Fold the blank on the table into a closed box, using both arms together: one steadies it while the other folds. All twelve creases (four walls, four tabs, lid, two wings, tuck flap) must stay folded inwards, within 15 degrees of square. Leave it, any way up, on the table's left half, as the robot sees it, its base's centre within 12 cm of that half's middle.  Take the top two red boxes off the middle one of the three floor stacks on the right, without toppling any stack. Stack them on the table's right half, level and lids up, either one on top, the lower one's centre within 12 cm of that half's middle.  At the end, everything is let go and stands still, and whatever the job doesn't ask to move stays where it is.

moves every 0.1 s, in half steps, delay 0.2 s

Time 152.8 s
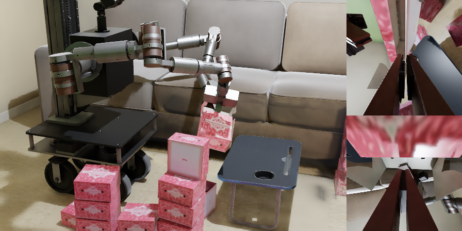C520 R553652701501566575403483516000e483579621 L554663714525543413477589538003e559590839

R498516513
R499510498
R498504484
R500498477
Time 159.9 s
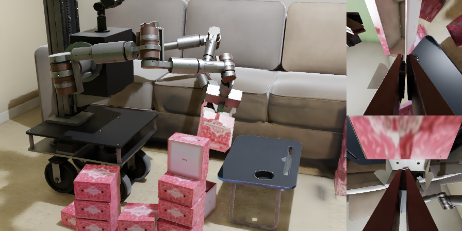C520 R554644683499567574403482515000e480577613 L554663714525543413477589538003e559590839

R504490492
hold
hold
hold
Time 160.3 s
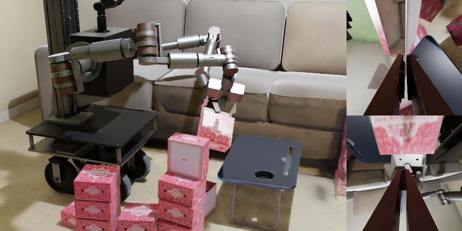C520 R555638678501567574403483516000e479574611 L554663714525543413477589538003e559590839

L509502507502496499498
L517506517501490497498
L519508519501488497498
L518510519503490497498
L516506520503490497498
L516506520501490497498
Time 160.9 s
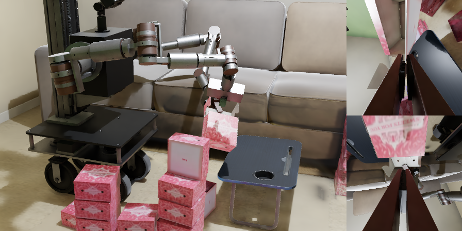C520 R555638678501567574403483516000e479574611 L558665718533544416475589537003e559589839

L517506517501490497498
L518508519501488497498
L518508519501488497498
L516510520503488497498
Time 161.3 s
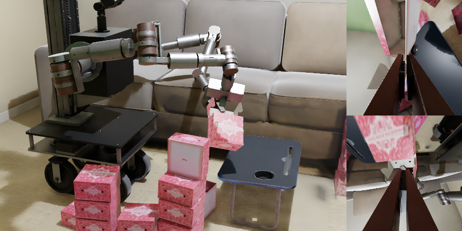C520 R555638678501567574403483516000e479574611 L562665722541543420474590536003e559589838

L518508519503488497498
L515508518502490499498
L516508520501490497498
L518508519501490497498
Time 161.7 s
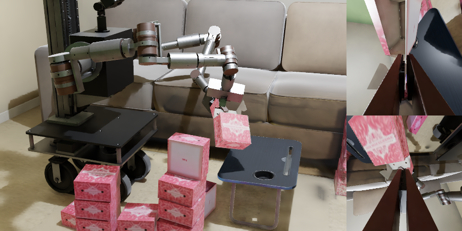C520 R555638678501567574403483516000e479574611 L566667726549544424473590534003e559589837

L518508519501490497498
L518508521503488497498
L516508520503488497498
L514506516501490497498e501518504
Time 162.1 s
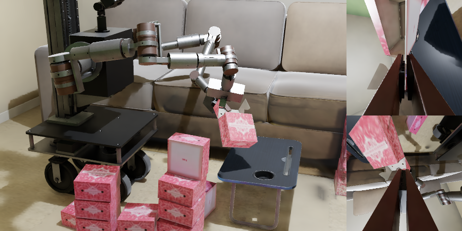C520 R555638678501567574403483516000e479574611 L570668731556543430472590533003e559590837

L515510518501490497498e501522508
L516510522501488497498
L514510521501488497498
L514510521502488499498
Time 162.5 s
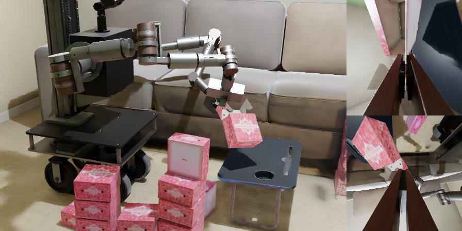C520 R555638678501567574403483516000e479574611 L574670735563543435471590531003e559593837

L514510521504490499498
L513508519503490497498
L513510519501490497498e501524502
L511514519501490497498e499528504
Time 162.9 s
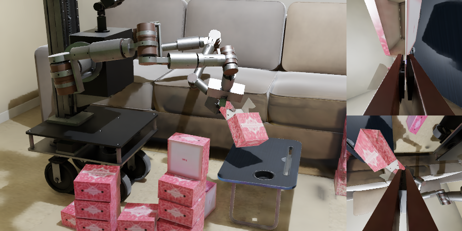C520 R555638678501567574403483516000e479574611 L577671739570542442470591530003e559595836

L510514522501488497498
L510514522501488497498
L510514522501488497498
L509514520501490497498
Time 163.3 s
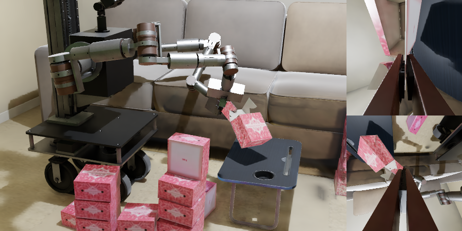C520 R555638678501567574403483516000e479574611 L580674744575541449470591529003e559599836

L507514521502490499498
L508514523502488499498
L510514522501488497498e497530503
L507516521501490497498e498532505
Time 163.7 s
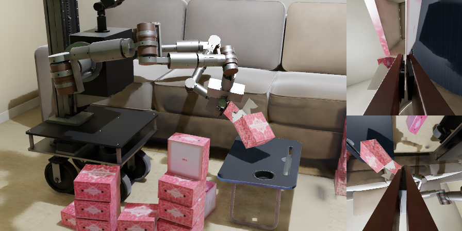C520 R555638678501567574403483516000e479574611 L582677749580540456469591527003e558603834

L508518523501490497498
L508514523503488497498
L504508511502494499498
L503510509500494500498
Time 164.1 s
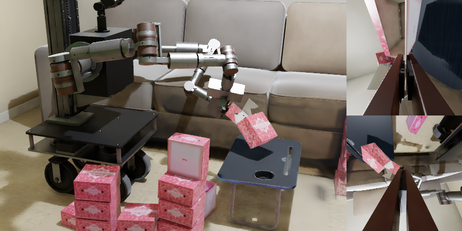C520 R555638678501567574403483516000e479574611 L584680754585539464469592525003e558608834

L509512520501490497498e495526504
L508514523501490497498e496528506
L509516524501488497498
L508516523503488497498
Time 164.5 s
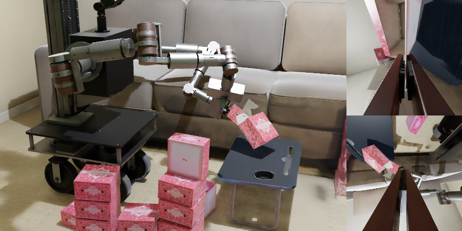C520 R555638678501567574403483516000e479574611 L586682757587538469469592524003e557611833

L507514521501490497498
L503508509
L504510511503494501498
L509514518504490501498
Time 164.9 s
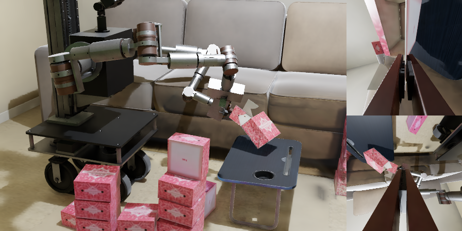C520 R555638678501567574403483516000e479574611 L588685762590536476469592522003e557615833

L509516520504488501498e495520504
L509516520503488501498e496522506
L509516518503492501498
L508518512508494510498
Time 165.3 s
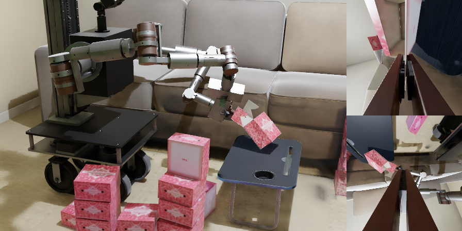C520 R555638678501567574403483516000e479574611 L590688766592537485466592522003e556617833

L510524509512494517498
L506518506509496514498
L508516499511498517498
L509524497516500528498
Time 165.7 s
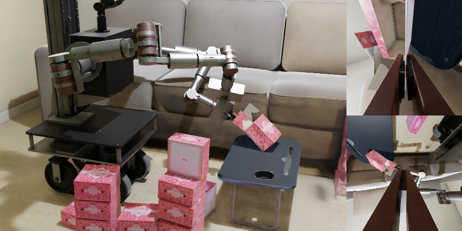C520 R555638678501567574403483516000e479574611 L591693769588546492457586526003e556616833

L508512497511500517498
L508510497507500514498
L509522495513500523498
L507516495511500517498
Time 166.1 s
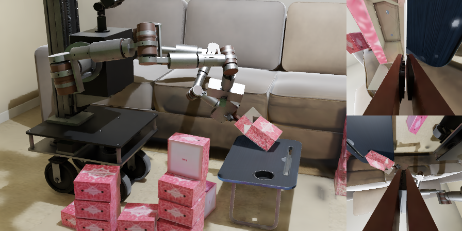C520 R555638678501567574403483516000e479574611 L592698768579561497443575534003e557611832

L507516495510500516498
L509522495511500519498
L509520497511498517498
L506512498506498511498
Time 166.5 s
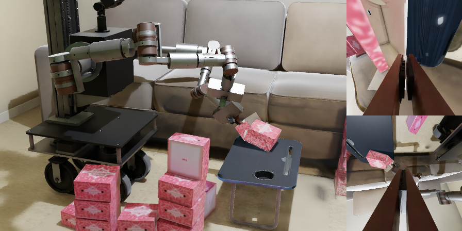C520 R555638678501567574403483516000e479574611 L594702767569572503433562540003e557608829

L505510496506500511498
L507514495510502516498
L509512495508500516498
L507512495507498513498
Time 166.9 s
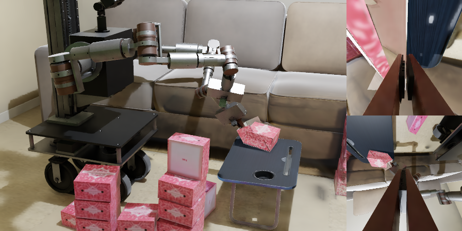C520 R555638678501567574403483516000e479574611 L596706767561579508427552544003e557606826

L503506497505500507498
L505502496506500511498
L509504495510500516498
L509502495510500516498
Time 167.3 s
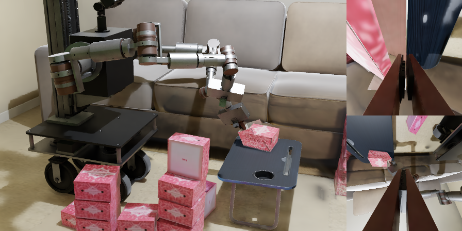C520 R555638678501567574403483516000e479574611 L597708766554584513422543546003e556604823

L507502495507500513498
L507500495506500511498
L507500495507500513498
L507498495506498511498
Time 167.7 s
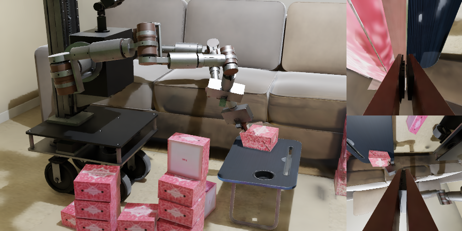C520 R555638678501567574403483516000e479574611 L599708766545588518418532548003e555603818

L504498494505500509498
L502500495503500509498
L503500497503500508498
L504500499504500505498
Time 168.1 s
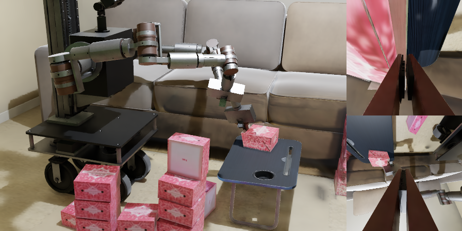C520 R555638678501567574403483516000e479574611 L600707764538590521416523549003e554603814

L503500497504500505498
L503500497503500508498
L503500497505500507498
L503498497505500507498
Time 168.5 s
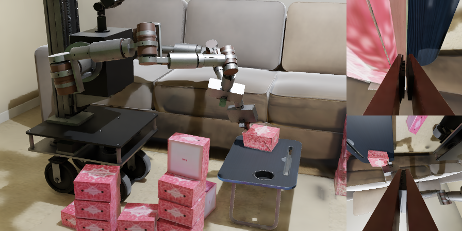C520 R555638678501567574403483516000e479574611 L601707764533591524415518549003e553604811

L503500497503502508498
L504500499502500506498
L503500497504500505498
L503500497505500507498
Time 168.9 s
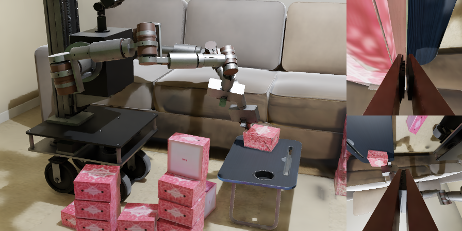C520 R555638678501567574403483516000e479574611 L602707764529592526414513550003e552606808

L503500497505500507498
hold
hold
hold
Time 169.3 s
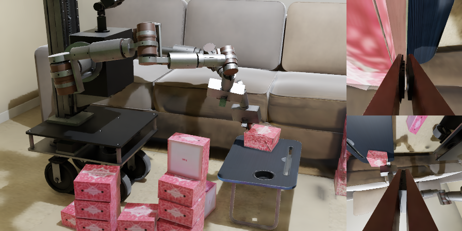C520 R555638678501567574403483516000e479574611 L603706763525592529414508550003e550607804

hold
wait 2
L500500500501500502514
L500500500501500502507
hold
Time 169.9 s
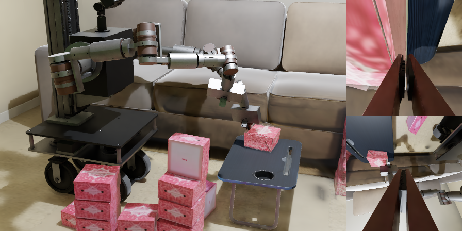C520 R555638678501567574403483516000e479574611 L603706763524592529414507550011e550608804

hold
hold
hold
hold
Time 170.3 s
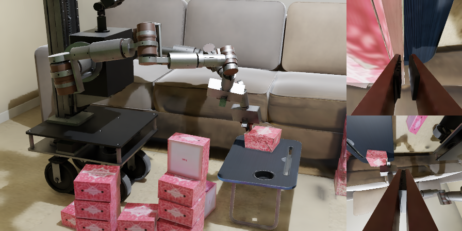C520 R555638678501567574403483516000e479574611 L603707763524592529414507550010e550607803

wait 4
L496484495
L492468490
L490460489499500498500
L489456487
L487440481
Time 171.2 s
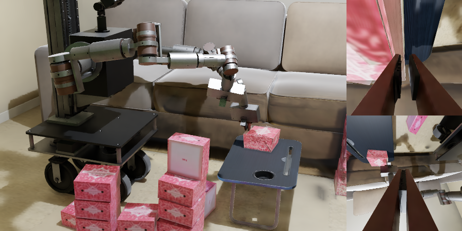C520 R555638678501567574403483516000e479574611 L600702761524593530414506550010e550604803

L483426476
L490456484
L501490496
hold
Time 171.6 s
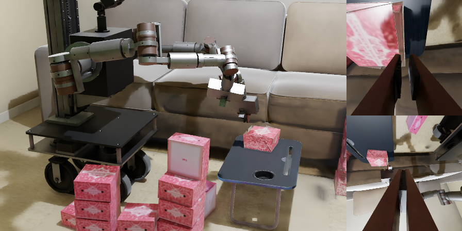C520 R555638678501567574403483516000e479574611 L598689757525592529414508550010e551598804

hold
L491498503
L483496506
L483496506
L487496507
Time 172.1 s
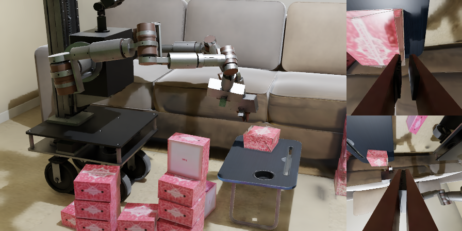C520 R555638678501567574403483516000e479574611 L595690758524593529414506550010e551596805

L487496507
L489498506
L492498503
L492498503500500500490
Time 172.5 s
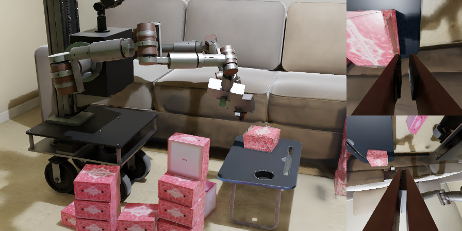C520 R555638678501567574403483516000e479574611 L592690759524593529414506550010e552595807

L491498503500500500490
L491498505
L493498505
L494498502
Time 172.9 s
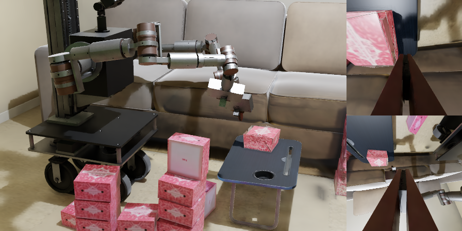C520 R555638678501567574403483516000e479574611 L590689760524593529414506550000e553594809

L494498502
L494500502
L496500501
L497498503
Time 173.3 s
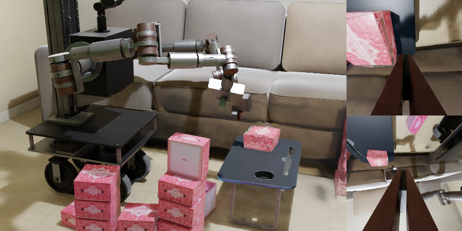C520 R555638678501567574403483516000e479574611 L589689761524593529414506550000e553594810

L497498503
L496498501
L496498501
L496500501
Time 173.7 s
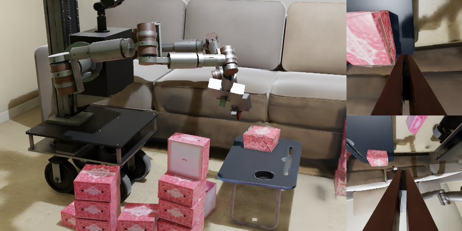C520 R555638678501567574403483516000e479574611 L588689761524593529414506550000e553593810

L496500501
L496498501
L496498501
L496500501
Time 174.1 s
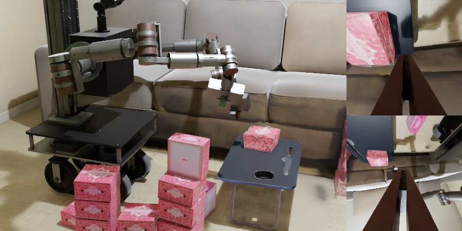C520 R555638678501567574403483516000e479574611 L587689762524593529414506550000e553593811

L496500501
hold
hold
hold
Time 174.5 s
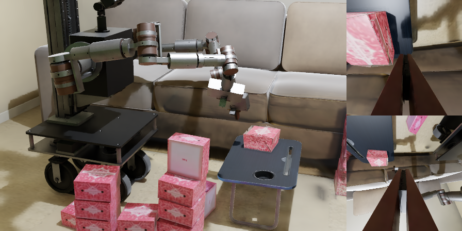C520 R555638678501567574403483516000e479574611 L586689762524593529414506550000e553593811

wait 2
R501502502e500502500
R504506511503500497500e502504499
R507512521504500494500e503508501
R509518531504502494500e503512503
R510524541508502493500e506516504
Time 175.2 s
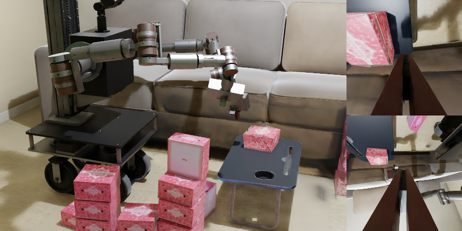C520 R556639680502566575402485516000e479575611 L586689762524593529414506550000e553593811

R512528547509502490500e507520508
R513534553509504490500e507522508
R515538559509504490500e508526510
R512542564510506488500e508530510
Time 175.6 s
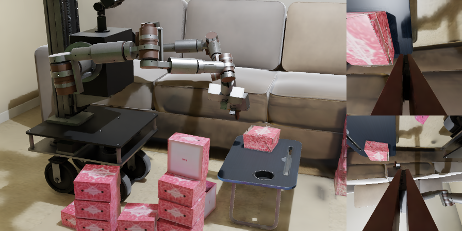C520 R559644691509560580402491518000e481579612 L586689762524593529414506550000e553593811

R509544567510508488500e507530508
R508548565509510488500e508532510
R507552566511512490500e508536512
R501556563509514490500e507538513
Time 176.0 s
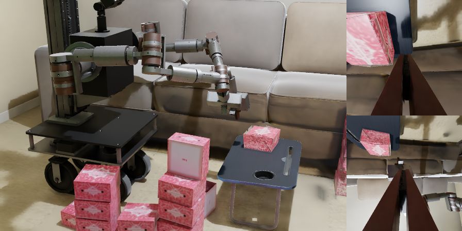C520 R562653705520552583403500524000e482586614 L586689762524593529414506550000e553593811

R498562560506516492500e507540513
R490564557506516492500e505542515
R488568549504518492500e505542513
R481574541499520496500e503542514
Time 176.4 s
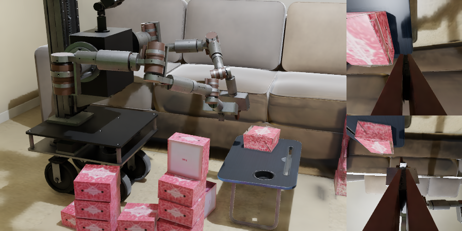C520 R563666718534545583407506535000e483594617 L586689762524593529414506550000e553593811

R472578535497520497500e501544515
R464580530493520498500e501544515
R458586519489520500500e500544517
R451584511487520500500e499546515
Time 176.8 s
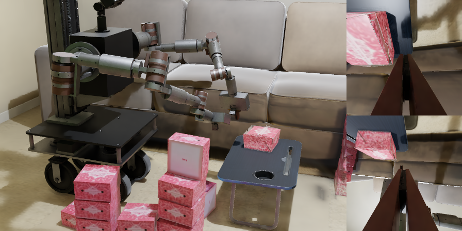C520 R558682725549546574414509551000e484603620 L586689762524593529414506550000e553593811

R442586504484520504500e497546514
R435584498480516505500e497544514
R428582490479516507500e495540515
R422580483479514507500e495540515
